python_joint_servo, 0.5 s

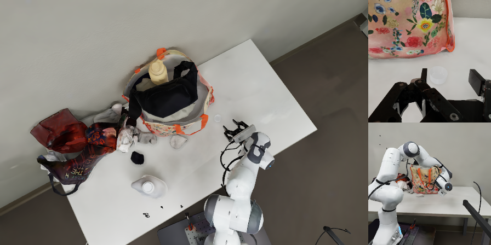R joints -8 29 -35 -121 113 123 43, 598 -333 123, 87 17 -46, 18 -98 -1, 66. Camera 347 59 1599, 24 -10 -97, -39 -92 0
arm.servo_j([-0.133, 0.502, -0.611, -2.105, 1.964, 2.144, 0.746])
arm.gripper.move(0.066)

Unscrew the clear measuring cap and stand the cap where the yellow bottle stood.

arm.servo_j([-0.132, 0.469, -0.605, -2.134, 1.965, 2.163, 0.728])
